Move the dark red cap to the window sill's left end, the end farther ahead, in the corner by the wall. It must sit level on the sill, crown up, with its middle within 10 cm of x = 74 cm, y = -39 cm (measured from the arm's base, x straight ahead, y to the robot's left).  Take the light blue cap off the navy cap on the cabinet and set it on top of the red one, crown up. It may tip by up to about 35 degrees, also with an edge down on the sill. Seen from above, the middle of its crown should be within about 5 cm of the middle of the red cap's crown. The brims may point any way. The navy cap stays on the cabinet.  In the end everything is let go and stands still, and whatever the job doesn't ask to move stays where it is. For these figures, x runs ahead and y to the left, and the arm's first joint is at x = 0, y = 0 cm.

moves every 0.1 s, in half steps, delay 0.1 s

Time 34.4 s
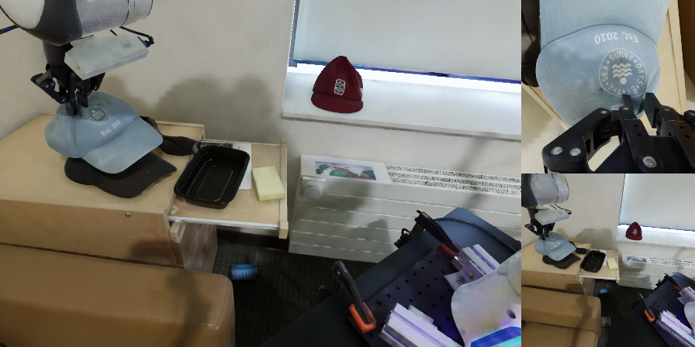C540 R412566381469594517455501411018e535469321

R676422529501528497490
R697456532501532497490
R701474534503532501490
R700480533504532502490
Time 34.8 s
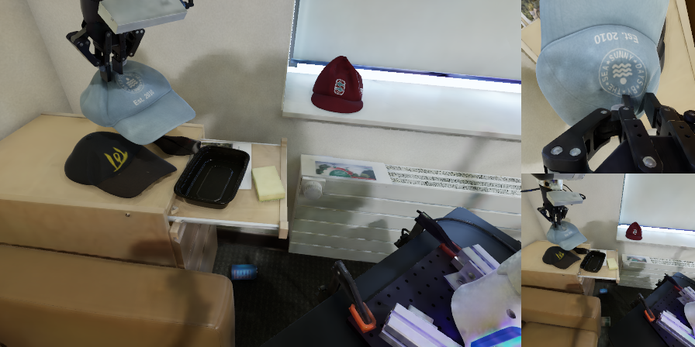C540 R435553388473594522443502418018e548453316

R694478532505530504490
R690474532505530504490
R685470535506532506490
R680468539508532504490
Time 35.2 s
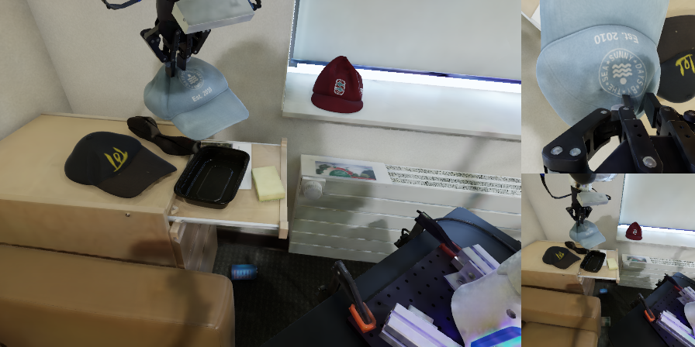C540 R465552395477593528429504430018e563443311

R674466545509532506490
R671466552509534506490
R667464559509534506490
R664464566509534506490
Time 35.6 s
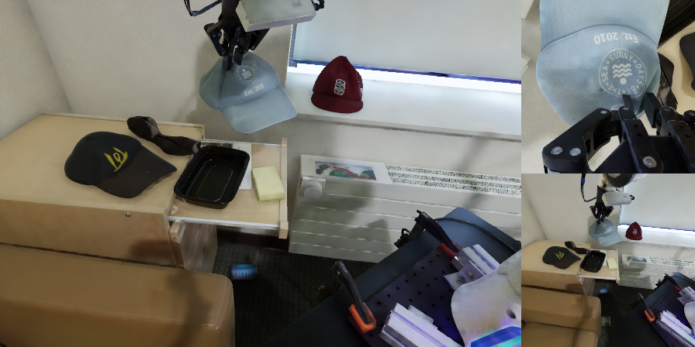C540 R493550403482592535416505445018e577437307

R660462574509534506490
R657462580511534505490
R654464590511536505490
R650464599512536504490
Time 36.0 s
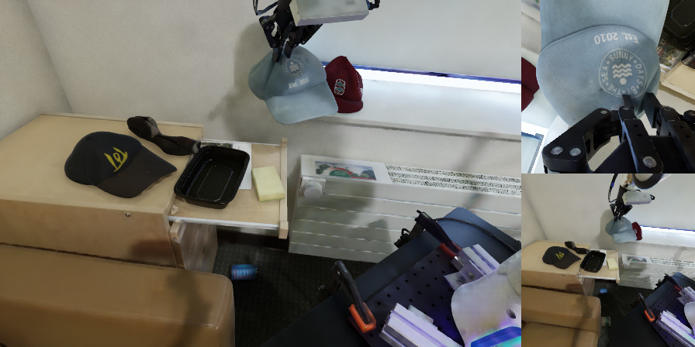C540 R520547413488590541407504463018e587434304

R643466614512540504490
R638466624512540504490
R624468643513542501490
R613470665514544500490
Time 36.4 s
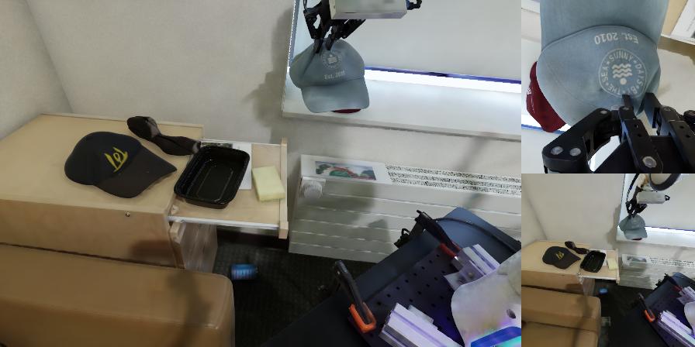C540 R544544425495589546401502485018e591434304

R593476690513536498490
R578486707509528496490
R558496724508522497490
R543502734507518496490
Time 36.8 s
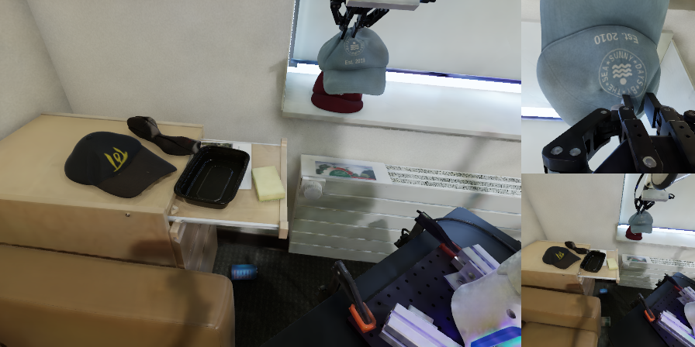C540 R561541445502587550400499506018e588437312

R523508737506514494490
R509512737503512493490
R498516717501510494490
R491516699499508496490
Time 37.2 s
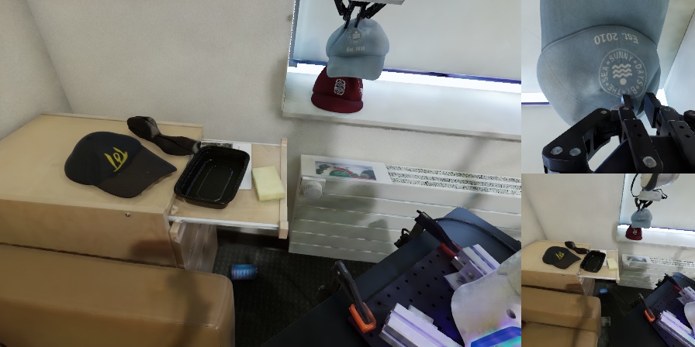C540 R569540473508585553402499518018e579446330

R487516660
R484514631498500497490
R482510592
R482506563
